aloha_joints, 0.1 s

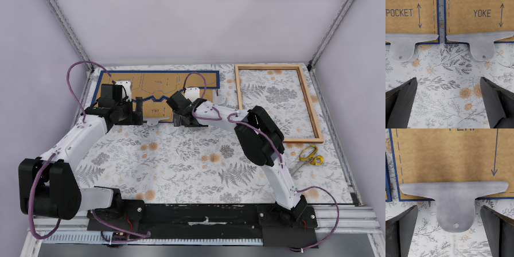R joints 49 130 98 -33 28 42, 372 45 29, 59 -1 -81, 1 -100 2, 87. L joints -5 75 50 -25 -3 -4, 326 286 118, 63 0 -78, 1 -100 0, 86. Camera -126 1 855, 49 4 -87, 4 -100 -2
[-0.084, 1.311, 0.870, -0.440, -0.060, -0.061, 0.99, 0.847, 2.261, 1.712, -0.574, 0.487, 0.728, 1.00]

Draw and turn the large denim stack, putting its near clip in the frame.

[-0.084, 1.311, 0.870, -0.440, -0.060, -0.061, 0.99, 0.826, 2.267, 1.709, -0.558, 0.458, 0.697, 1.00]
